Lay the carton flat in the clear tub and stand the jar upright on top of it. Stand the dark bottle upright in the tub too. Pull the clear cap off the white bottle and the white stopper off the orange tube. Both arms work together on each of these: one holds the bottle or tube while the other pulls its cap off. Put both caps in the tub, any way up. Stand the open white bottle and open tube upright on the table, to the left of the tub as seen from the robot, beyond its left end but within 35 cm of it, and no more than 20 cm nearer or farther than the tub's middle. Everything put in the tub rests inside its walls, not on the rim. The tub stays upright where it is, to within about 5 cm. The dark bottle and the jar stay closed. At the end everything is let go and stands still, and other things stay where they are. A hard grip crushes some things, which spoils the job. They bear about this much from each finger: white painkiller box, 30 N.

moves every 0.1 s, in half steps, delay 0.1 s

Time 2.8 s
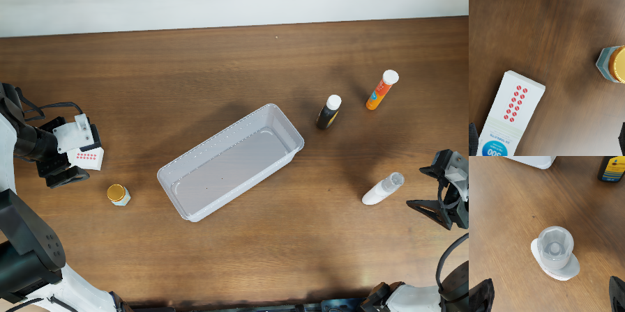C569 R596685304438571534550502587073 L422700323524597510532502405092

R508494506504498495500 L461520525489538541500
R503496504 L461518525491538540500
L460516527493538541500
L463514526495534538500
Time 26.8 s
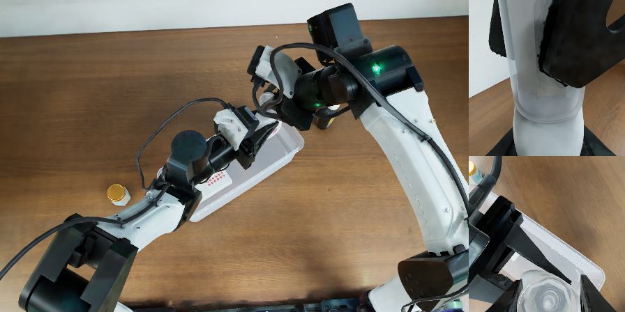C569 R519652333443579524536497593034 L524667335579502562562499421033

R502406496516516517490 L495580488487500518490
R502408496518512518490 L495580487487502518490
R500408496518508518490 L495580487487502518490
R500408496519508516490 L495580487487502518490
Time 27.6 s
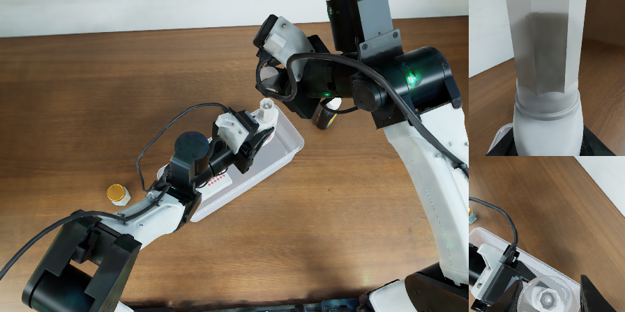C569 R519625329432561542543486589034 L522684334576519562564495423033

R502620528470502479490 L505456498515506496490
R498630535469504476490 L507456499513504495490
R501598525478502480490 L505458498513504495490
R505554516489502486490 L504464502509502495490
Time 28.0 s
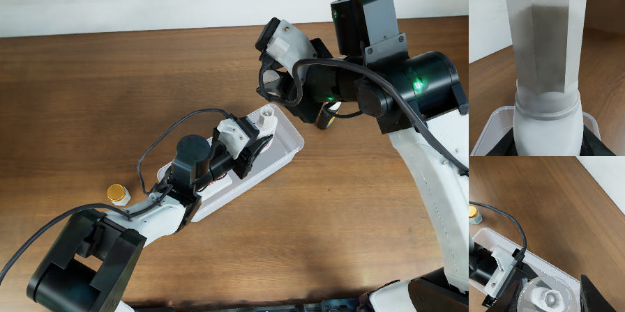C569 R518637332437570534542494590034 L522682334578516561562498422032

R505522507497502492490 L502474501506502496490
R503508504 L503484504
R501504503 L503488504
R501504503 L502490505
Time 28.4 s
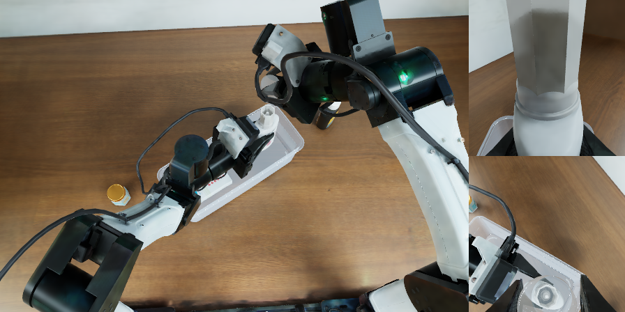C569 R519640332439572534543493590034 L523679333578514560561499421032

L500494504
hold
hold
hold
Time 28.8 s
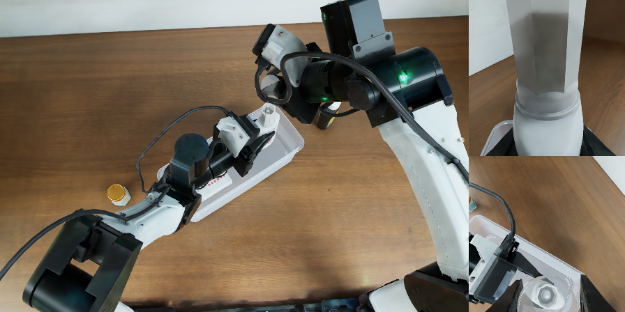C569 R519640333440572534543493590034 L523679334579513560561499421032

L487494498
L477488493
L452484490500494500490
L432488484497492501490
L416506476494486504490
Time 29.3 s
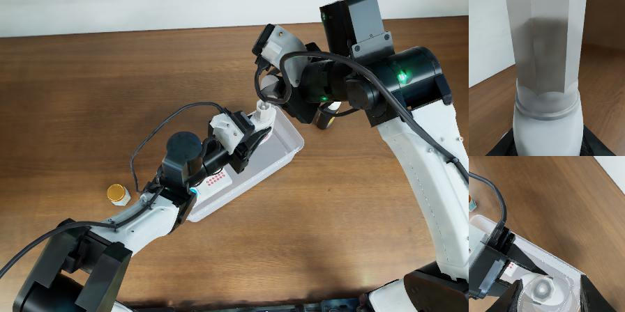C569 R519640333440572534543494590034 L518671333578509563563501422032

L410522474488484505490
R497512496 L410528474488482505490
R498524495 L409530476488480505490
R494540490499490502490 L409532476490478506490
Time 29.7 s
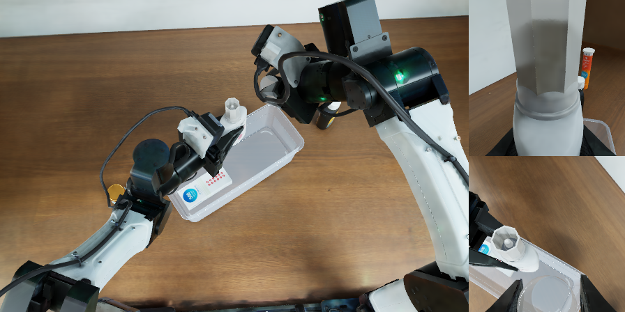C569 R519644333440573532543495590034 L503668331571510570570500429032

R490540484503482504490 L410536474488478505490
R485540477506468505490 L411540476489478504490
R480542472505458507490 L411544476489478504490
R477542473507452508490 L411550476487480503490
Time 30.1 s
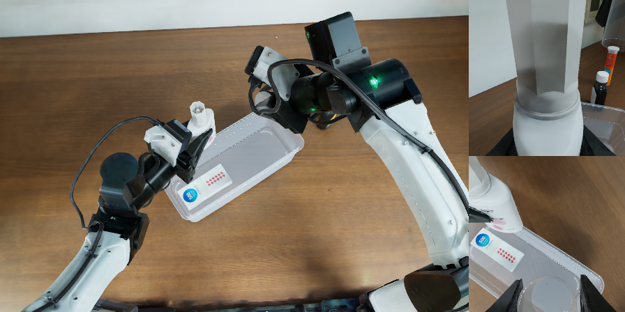C569 R517657332438575523532497595034 L488667328561510579579501439032

R475548479506448510490 L413554477487480505490
R473562482505448509490 L416554476487480503490
R472572484503446508490 L418554476486482502490
R474570485503446508490 L417558475486482502490
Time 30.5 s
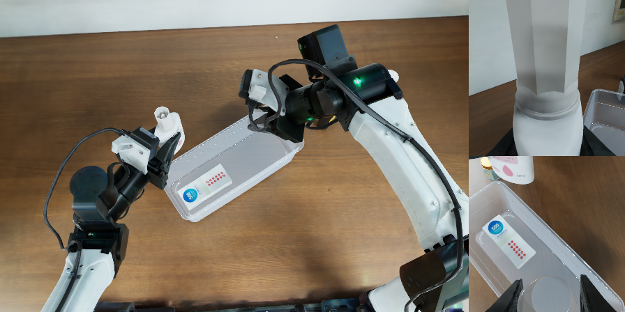C569 R513668330433574508509498600034 L472668326550511586587501450032

R474566485502448510490 L419558474487482500490
R477566484502448510490 L422562473487482500490
R477566484502448510490 L424564474485484499490
R476562486504448511490 L424568474485484499490
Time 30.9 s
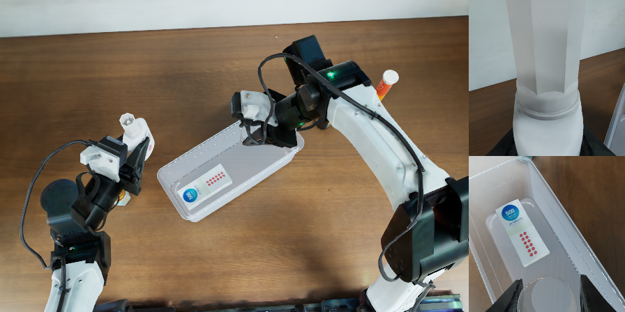C569 R511683327434574488484502599034 L457671324538512592592502462032

R475556492507448512490 L426568475486484497490
R474548498509448513490 L428570474486484497490
R473546500509448513490 L430572475485484495490
R472546502511452514490 L430578475485484495490
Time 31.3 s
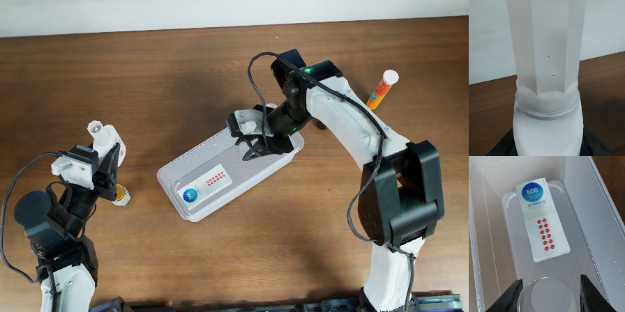C569 R510697326439573469461507592034 L442674322526512596596503473032

R472546502511458514490 L432580475486484493490
R476538504511470514490 L434584476484484492490
R479532506509482513490 L435586475484484492490
R481522506508490511490 L437586474485482490490
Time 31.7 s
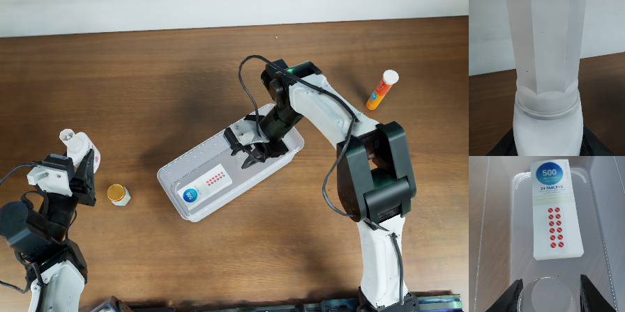C569 R509708325443572460446504584034 L428679320514513598599504485032

R483522503505494509490 L439588475485482490490
R487524496499496506490 L443592474486482488490
R489526490496496505490 L446594474486482488490
R489522490496498505490 L457594474486486487490
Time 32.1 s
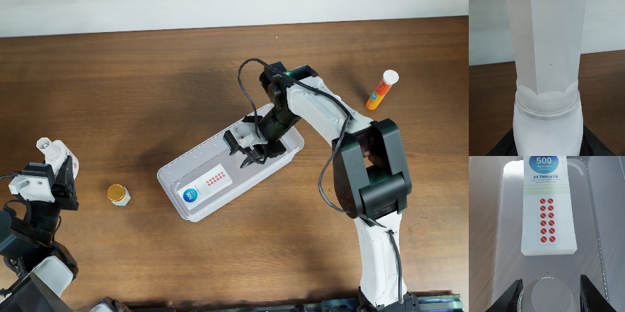C569 R508712327442572462445501583034 L415686318503514599600505497032

R488518492497498505490 L468590475485488486490
R488514492497498505490 L482584478486492487490
R489512490496498505490 L487574480490496488490
R489512490496498505490 L495570482490498488490
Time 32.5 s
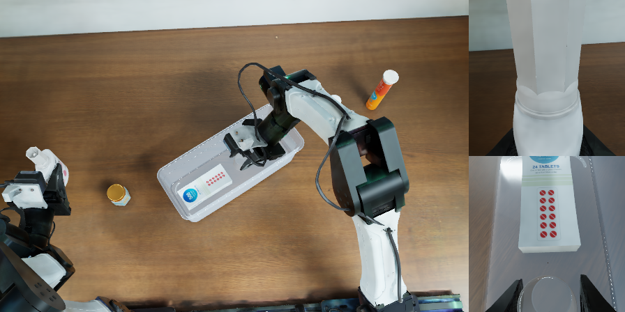C569 R508715327442572462445500583034 L408694317497515599600504502032

R488512492496498505490 L502568483489498486490
R488514492496498505490 L506556487492500489490
R488514492497498505490 L509554487492500489490
R488508492497498505490 L509552487490500488490
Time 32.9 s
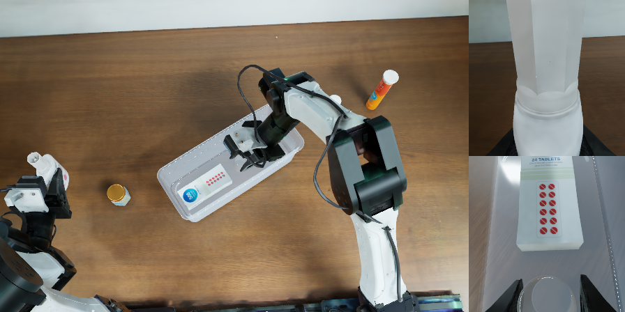C569 R508717327442572462445500583034 L407700317497516599600503503032

R489502490496498505490 L509550487490500488490
R489500490496498505490 L509546487492500489490
R488500492497498505490 L509544487493500492490
R488498492497498505490 L511544487492500489490
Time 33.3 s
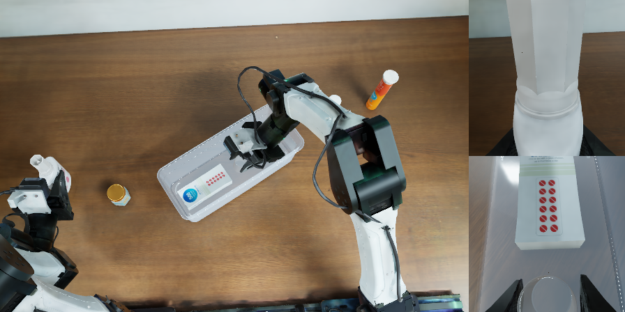C569 R508718327442572462445500583034 L407703316497516599600503503032

R488498492497498505490 L511546487492500489490
R488498492 L510540489492500489490
R492500494 L510536489492500489490
R497500496 L510530489493500492490
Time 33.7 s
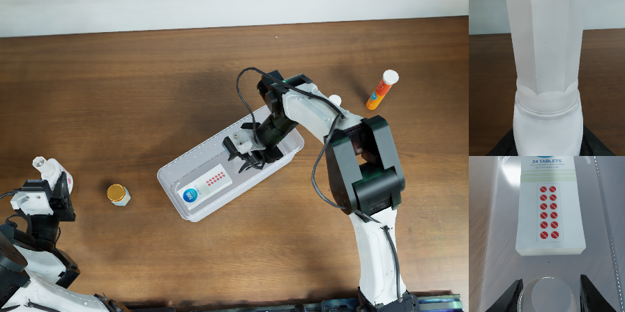C569 R507717326441571460444500583034 L407704316497517599600502503032

L510530489493500492490
L510530489494500490490
L510530489494500490490
L508524488493500492490
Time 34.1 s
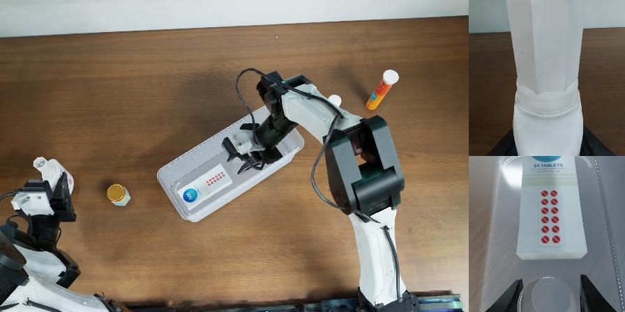C569 R506717326441570460444500583034 L408706316497518598600501503032

L507514490496500494490
L508510493
L507508495
L507506495
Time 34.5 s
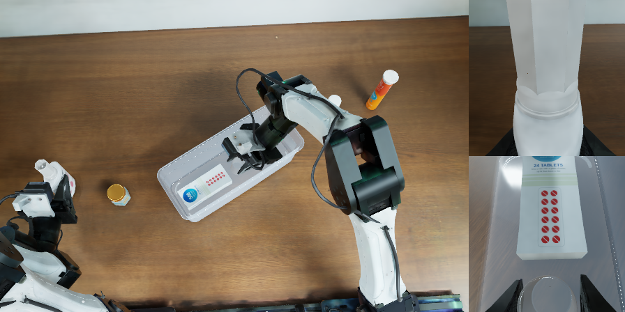C569 R506717326441570460444500583034 L408708315497519598600500503032

L504502497
hold
hold
hold
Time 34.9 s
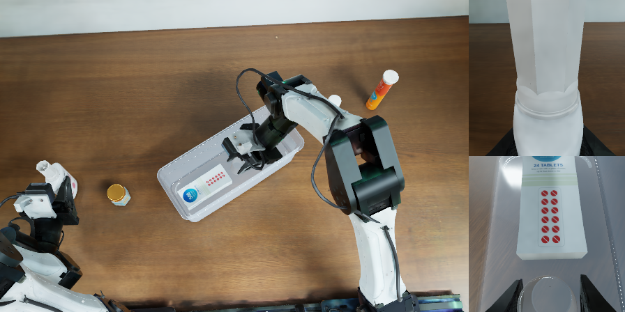C569 R506717326441570460444500583034 L408708315498519598600499503032

R500502500 L500504500
R500502500 L501508503
R502502501498500499525 L501508503498500499536
R500502500498500499525 L499506502498500499536
R498500504500500500515 L499502502500500500528
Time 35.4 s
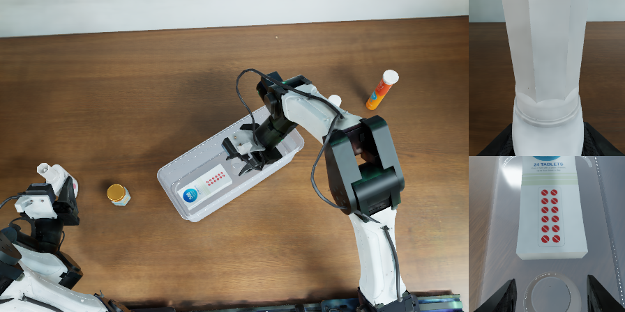C569 R506718325441570460444500583058 L409709315498519598600499503066

R499498506
R497496505
R497496505 L499504502
R497496505 L499504502
R501482507 L499496493
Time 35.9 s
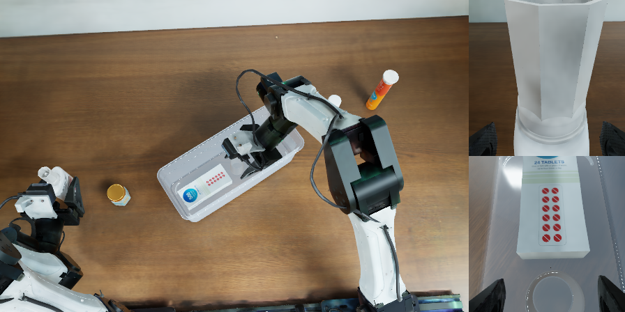C569 R506718325441570460444501583058 L409709315498519598600499502067

R503468508 L500486482
R505444507 L500468464
R508426511 L500446451
R512396517508500502500 L505426436505502509500
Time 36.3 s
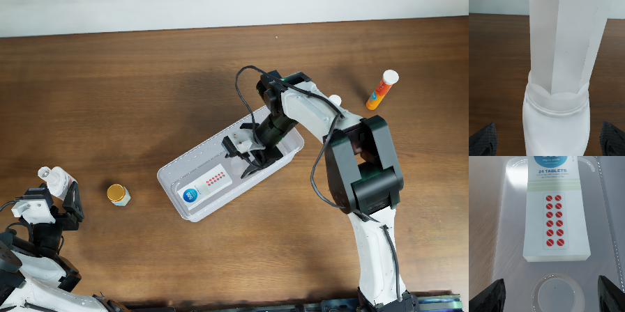C569 R507714324443569456443505582058 L408707310496522597600494505067

R515370523512502503500 L510418425505504512500
R520364528515510505505 L518418431507508517500
R523370529520518505505 L525426445508512520500
R526384524513522504500 L528440456506512519500
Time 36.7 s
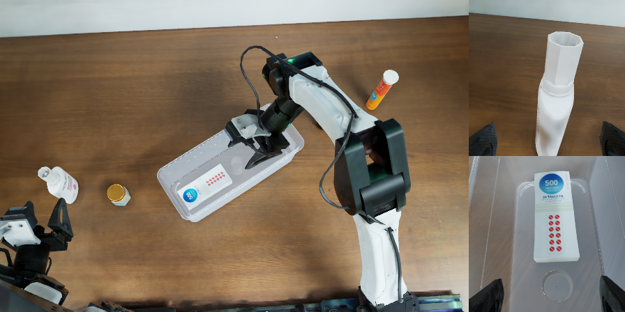C569 R510699327441570460446503584063 L409698297496524597599489507067

R540400524508528502500 L527448469494518522500
R553412528506532501500 L523450480481524524500
R545430522504526502500 L504448493488522539500
R553440519502528501506 L500460504485524548500
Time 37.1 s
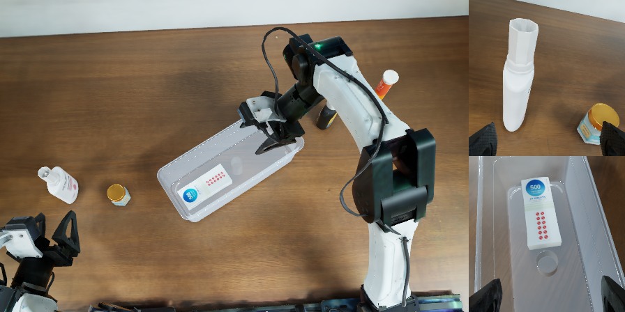C569 R517688332436571470458501591063 L416693292506533594599483499067

R558448522502530501506 L514480507475524537500
R570450525504534502505 L520492514466526532500
R579454525504536502500 L518498518462526532500
R581464522501536503500 L517506520458524531500
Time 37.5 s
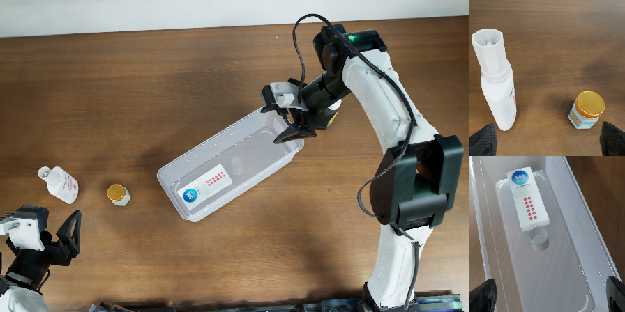C569 R528684338432571481473500596070 L422693294516548586599491487067

R579472521499536502500 L515510519457522528500
R577476520499536502500 L513512520455518527500
R577476520499534502500 L511516519455518524500
R577476520501534503500 L511516519455516524500
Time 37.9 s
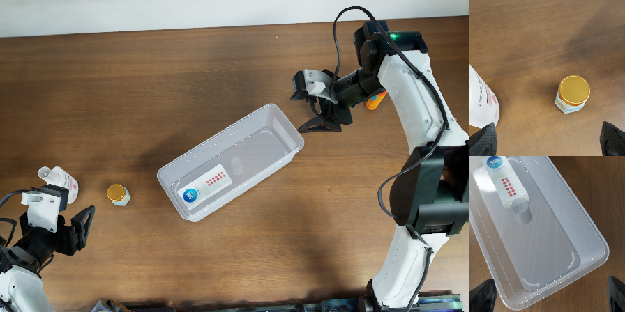C569 R542683343430571494492501600070 L428695297523567570596496472067

R577476520501536503500 L508516520455514524500
R577476520501536503500 L508514520459512524500
R576476517501536503500 L506512519462510524500
R576478517501534503500 L504508515466508523500
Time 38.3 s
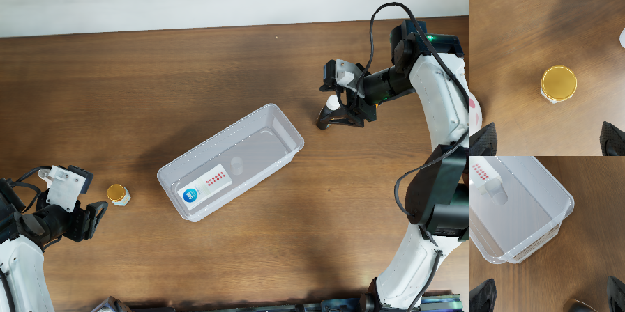C569 R556683349430571508510499599070 L433699300525583550592496461067

R576478517499536502500 L500504513472506522500
R575478519501536503500 L498502513477504520500
R577478520501536503500 L498500513481504520500
R578480518498536504500 L498496513486504515500
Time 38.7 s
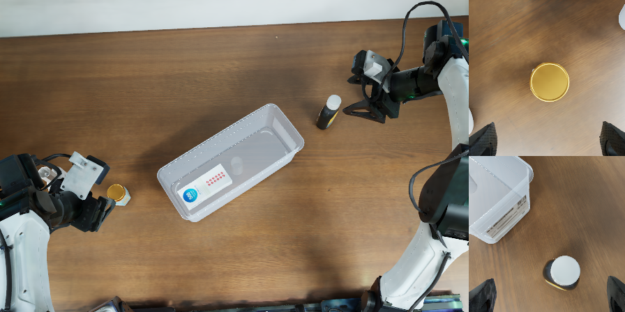C569 R570683354433571521529499596070 L436701302521591535589497455067

R578480518498536504500 L498494513488502514500
R577480524499534502500 L498496513492500512500
R576480526501534503500 L498498513495500511500
R570484530502532501500 L497500512498498508500
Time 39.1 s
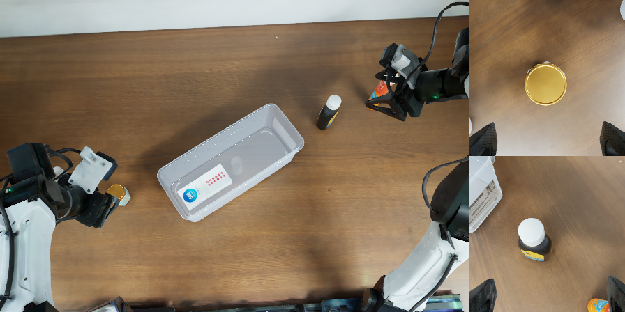C569 R583682358437570533545498589070 L437702302518594529588497453067

R564492525499530502500 L496500513499498506500
R552494521496524503500 L494496513501498507500
R547494518497520501500 L496496509
R541492516498514499500 L496492509
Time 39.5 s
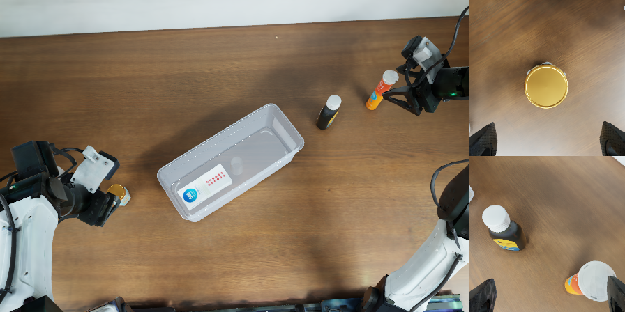C569 R591681361441570540556499583070 L437703303517594529589498454067

R538492514498512499500 L496492507
R532494511498508499500 L496492507
R528496507498506499500 L496492507
R524496505 L496492507
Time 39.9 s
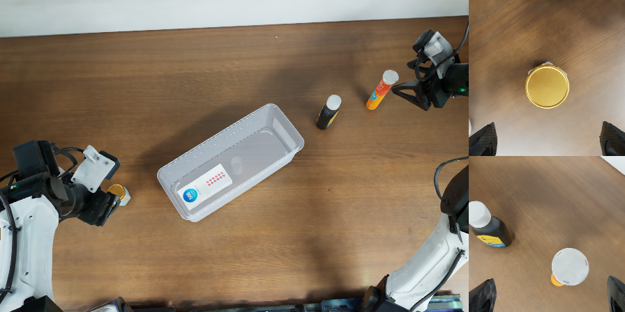C569 R596681364442570543558499581070 L437703303516595528589499454067

R522494504 L496492507
R522494506 L496492507
R522494506 L497492505
R520494505 L498494504
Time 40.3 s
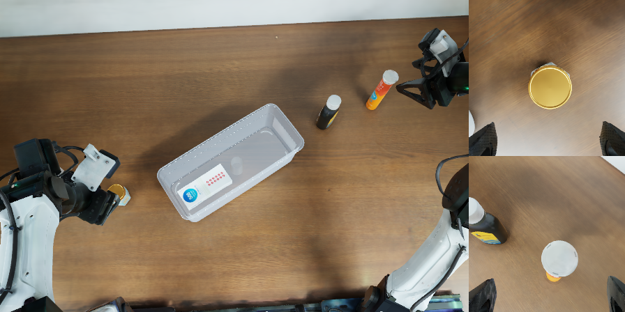C569 R599681364442570543559500581070 L436703304515595529589500454067

R520494505
R514494503
R511494501
R507494499
